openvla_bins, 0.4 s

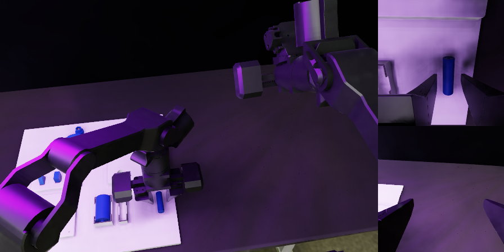R 160 -101 659, -18 -14 97, 97 -16 15, 85. L -66 166 760, 0 67 75, 99 -12 11, 29. Camera 706, 0 -67 -75

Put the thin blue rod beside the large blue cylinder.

128 128 128 128 128 128 253 128 129 130 126 128 128 7
